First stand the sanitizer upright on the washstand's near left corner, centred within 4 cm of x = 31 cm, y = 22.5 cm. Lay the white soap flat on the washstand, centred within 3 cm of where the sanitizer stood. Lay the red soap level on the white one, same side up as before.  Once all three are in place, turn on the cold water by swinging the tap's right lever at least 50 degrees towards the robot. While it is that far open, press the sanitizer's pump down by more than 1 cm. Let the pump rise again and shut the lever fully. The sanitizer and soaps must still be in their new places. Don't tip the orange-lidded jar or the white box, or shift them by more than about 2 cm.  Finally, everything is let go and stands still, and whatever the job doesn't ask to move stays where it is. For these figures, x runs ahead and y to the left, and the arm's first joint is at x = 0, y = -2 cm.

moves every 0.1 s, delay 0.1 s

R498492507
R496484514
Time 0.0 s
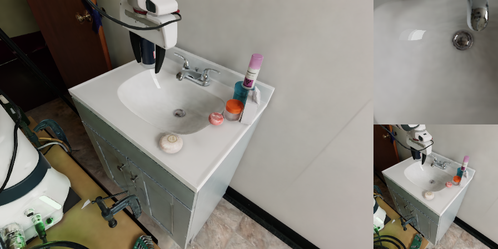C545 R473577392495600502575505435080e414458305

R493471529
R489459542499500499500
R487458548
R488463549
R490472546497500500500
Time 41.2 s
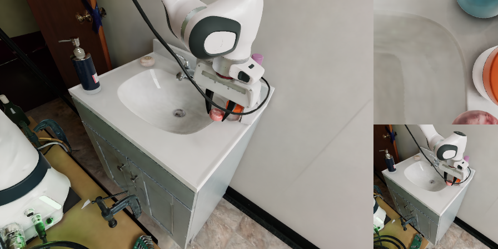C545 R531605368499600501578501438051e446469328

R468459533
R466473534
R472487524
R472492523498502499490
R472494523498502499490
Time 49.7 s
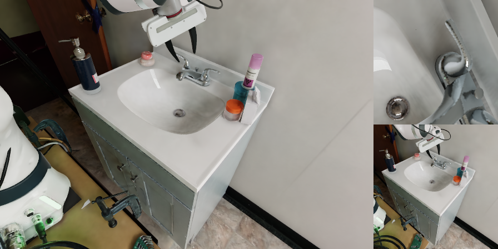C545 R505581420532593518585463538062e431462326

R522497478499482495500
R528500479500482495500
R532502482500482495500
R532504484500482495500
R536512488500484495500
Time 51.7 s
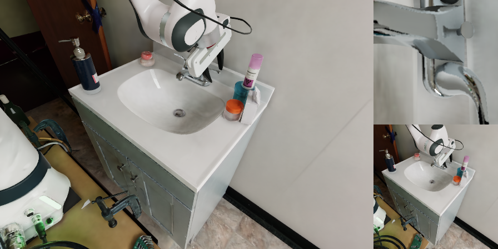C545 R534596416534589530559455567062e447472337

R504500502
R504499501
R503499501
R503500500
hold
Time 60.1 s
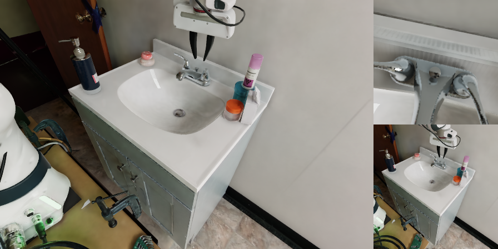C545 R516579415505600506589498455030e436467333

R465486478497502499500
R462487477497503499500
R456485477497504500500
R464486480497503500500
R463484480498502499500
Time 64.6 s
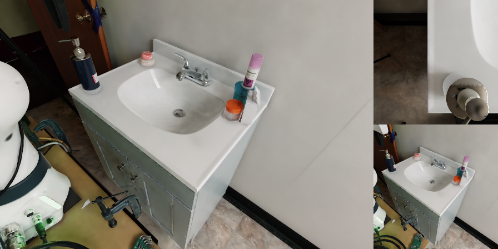C545 R411555402498600500578501438030e410460285

R504500492
R504500494
R504500497
R503500499
R503500501
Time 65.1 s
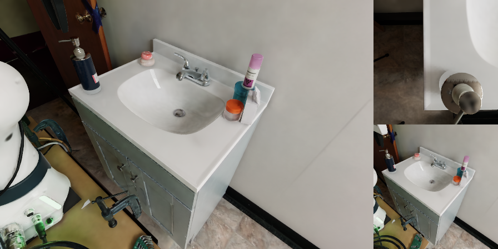C545 R411555399499600500578501437030e409460283

R503500501
R502500501
hold
hold
hold
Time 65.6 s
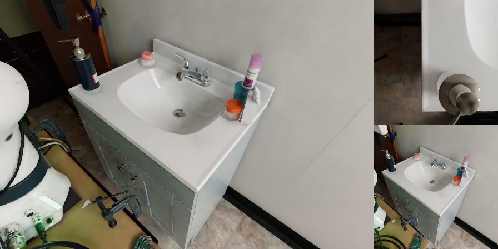C545 R412555399500600500578500437030e409460282

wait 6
R503503506500500500470
R506506510500500500470
R508510514500500500485
R510512518
R508514518
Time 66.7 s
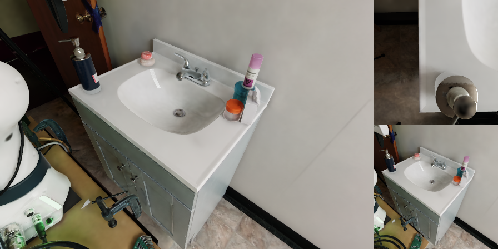C545 R413556399500600498578499437000e410460284

R506516516
R504516513
R503516511
R503512509503499500500
R503512507503499500500
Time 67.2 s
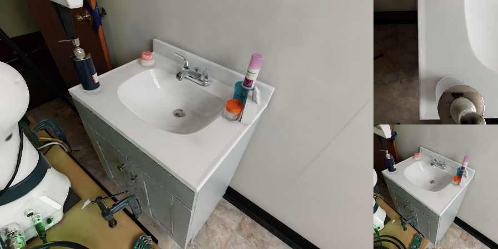C545 R414561402500600497577498437000e411459289

R503513506503499499500
R503515505503499499500
R503517504503499499500
R502518503
R502518503
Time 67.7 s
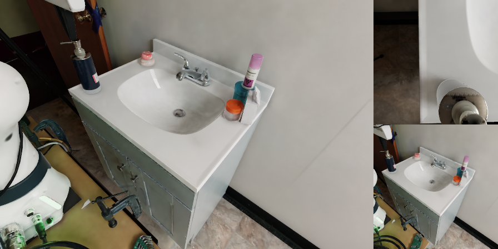C545 R414564403500600498577499437000e411458291

R502516503
R502513503
R502511503
R502510503
R502510503
R502510503
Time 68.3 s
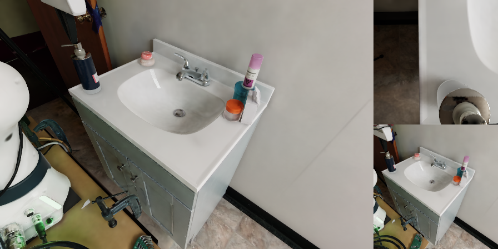C545 R414565403500600498578499437000e411458292

R502510501
R502510500
R502510499
R502510499
R502510499
R502510499
R502510499
R502510499
R502503499
R501495499
R501480499
R501465500
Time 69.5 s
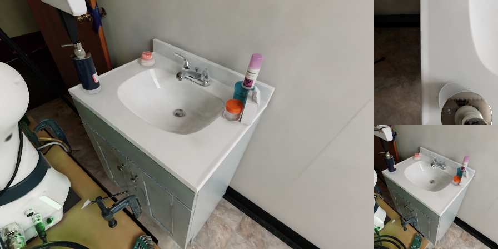C545 R415565404500600499578500437000e411458292

R500459500
R500457499
R500467498
R500477497
R500484497
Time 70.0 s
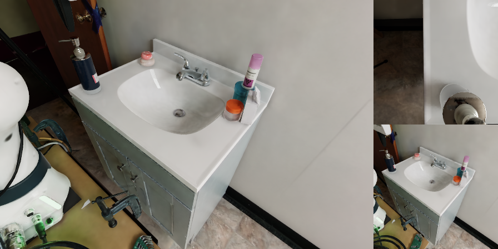C545 R414557405501600501578500437000e410459288

R500488497
R500489498
R500492499
R499495499
hold
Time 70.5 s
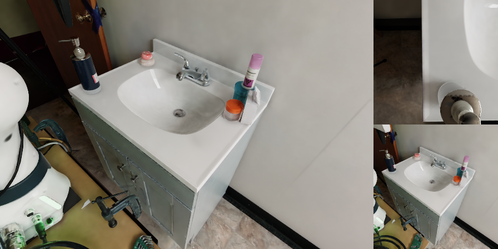C545 R415553404501600500578499437000e410459287

hold
hold
hold
hold
hold
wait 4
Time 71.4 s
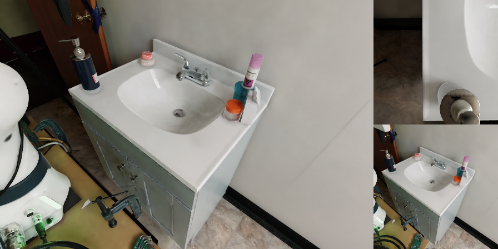C545 R415553404501600500578499437000e410459287

R513502501500500501540
R526503502500500501540
R539503502500500501528
R547504503500500500508
R551504504
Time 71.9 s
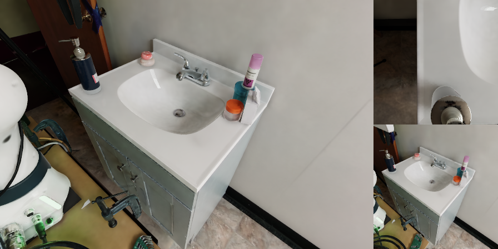C545 R421553404499600500578500437040e410459287

R541503506
R541503508
R543502510
R549502511
R543502511
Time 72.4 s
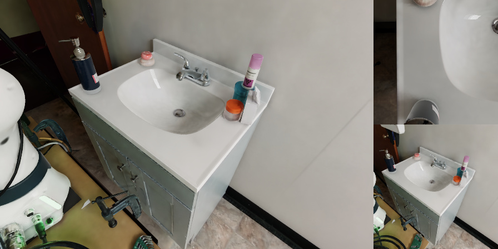C545 R436554403498600499578501437040e411459290

R545504512
R547506513501498497500
R551507513501497497500
R543507512501497497500
R545508512501496497500
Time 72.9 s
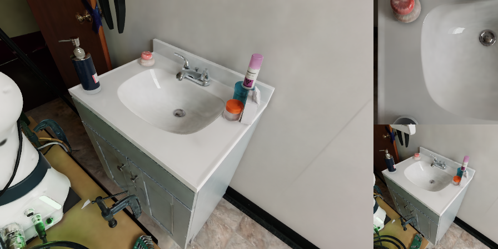C545 R451555403498600499578501438040e413458294

R547509513502495496500
R552510513502495496500
R544509512501496496500
R546511511501495496500
R547513512501493496500
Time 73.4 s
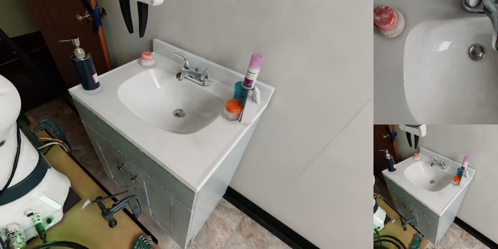C545 R466557404498600500581501441040e417458300

R552515512502492495500
R545513511501493495500
R545515511501492495500
R546517511501491495500
R551519512502489494500
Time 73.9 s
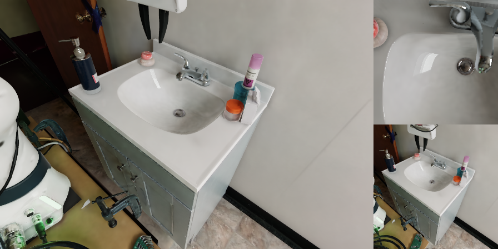C545 R480561405500600501586501448040e421458307

R544516510501491495500
R545518510501491495500
R546518511502490495500
R550520512502488494500
R542518512502490495500
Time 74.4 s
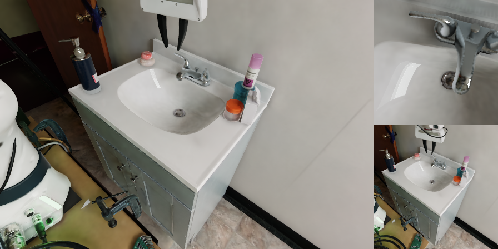C545 R494567406503600503591498459040e425459315

R542519512502490496500
R543520513502490496500
R548521513503489496500
R541518512502491496500
R540523512502491496500
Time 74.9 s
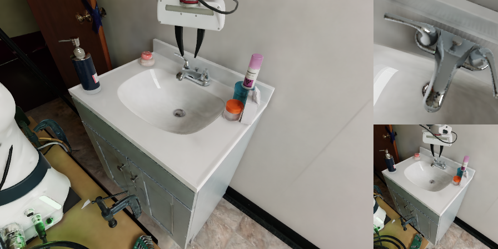C545 R508574406505600505596497471040e431462323

R538529514502491496500
R536531514502492496500
R530535513502494496500
R524534512501496496500
R518530512501497496500
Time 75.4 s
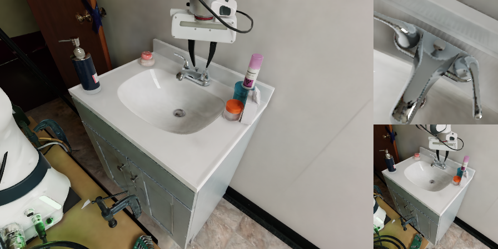C545 R518584407506600506598496480040e437466331

R514525512501498497500
R511520512502499497500
R510516512502499497500
R509513511502499497500
R508511510502499497500
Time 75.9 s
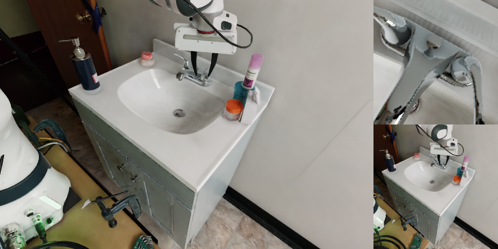C545 R521593408506600506598495481040e440469336

R508511510502499497500
R508511510502500497500
R508510510502500497500
R508507509501499497500
R507505509501499497500
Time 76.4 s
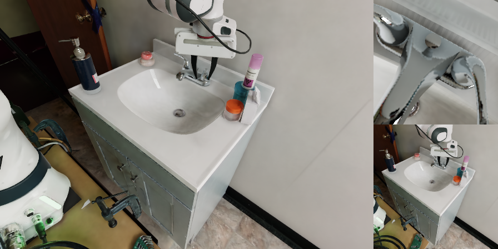C545 R521596409506600506598495481040e441470338

R507503509502499497500
R507502509502499497500
R507501508502499497500
R507501508502500497500
R505502507
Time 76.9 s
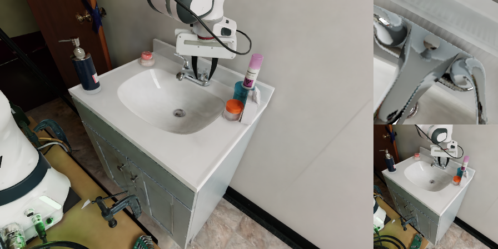C545 R522597409507600507598495482040e442471339

R503502505
R501501503
hold
hold
hold
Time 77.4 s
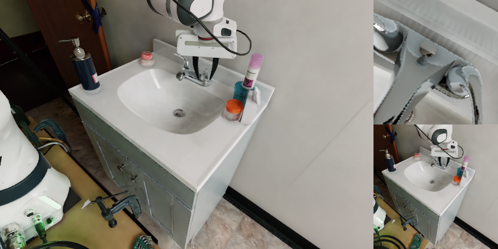C545 R523597411508599508598493482040e442472340

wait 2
R499499499500500500461
R499499499500500500461
R499499499500500500476
R500499499500500499491
R500499499500500499491
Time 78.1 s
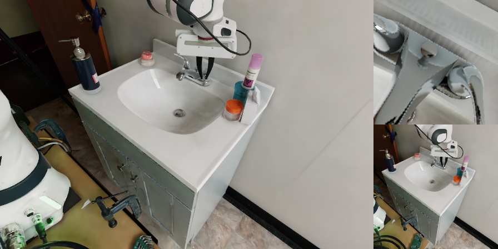C545 R523597411508599508598493482011e442472340

R500499499500500499491
R502499499500496498491
R504499499500491497491
R509499499500483495491
R514499499500476494491
R517499500500471492491
R519499500500468490490
R520499502500467488491
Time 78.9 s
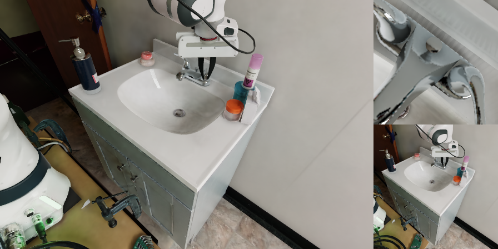C545 R525597411510599509600491498011e443472339

R520499503500467487490
R520499504500467486490
R520499506501467486490
R520499507501468485491
R520499508501468485491
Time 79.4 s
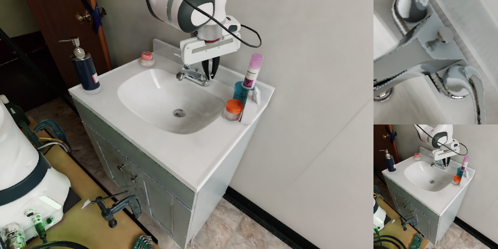C545 R529597412517597515593479531011e444472338

R519498510501469483490
R519498511501469482490
R519498513501469481490
R518498513501470481490
R515498512500477484490
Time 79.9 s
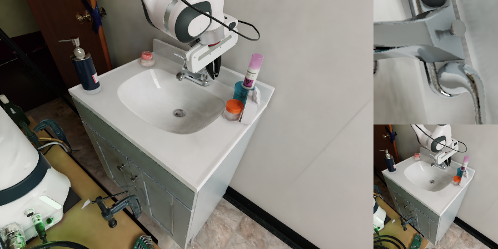C545 R533597414526594524574465557011e447472337

R514498512499479486490
R514498513499479486490
R514499514498478486490
R514499515498478486490
R514499516498479486490
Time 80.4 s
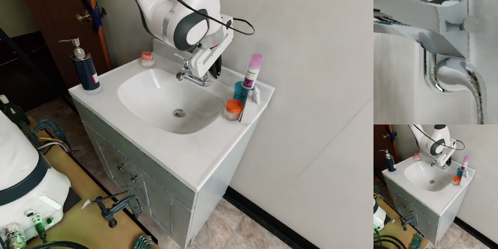C545 R535597416532590529556457570012e449473337

R512499514499483489490
R511499513500487492490
R510499512500490493490
R510499512500491494490
R510499512500491494490
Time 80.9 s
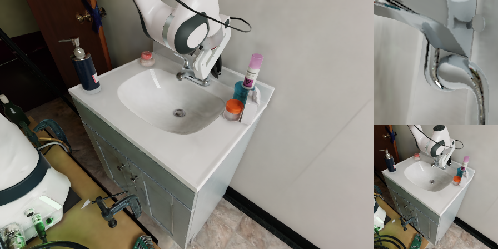C545 R536597416534588532547455575013e450474336

R510499512500492494490
R510499512500492494490
R510499512500492494490
R510499512500492494490
R510499512500492494490
R510499512500492494490
R510499512500492494490
R510499512500492494490
R504499506500496497540
R499499500500500500540
R494490495501505502540
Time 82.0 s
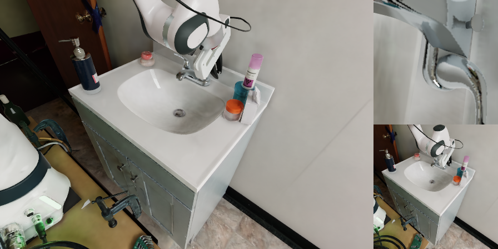C545 R536596417535588532546454576032e450473336

R490481491502508504538
R483461482503511505524
R476444473503512506509
R472441468501509505500
R471444466499506505500
